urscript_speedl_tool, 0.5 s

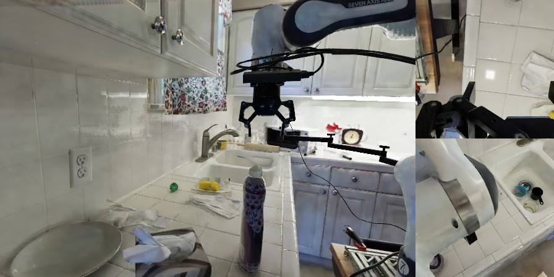R 171 88 612, 6 100 -3, -97 7 24, 82. Camera 575, 1 16 99, 100 -3 0

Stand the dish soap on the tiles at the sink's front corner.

speedl(in_tool([0.146, 0.025, 0.012, -0.03, -0.01, -0.34]), a=5)
rq_move(0)
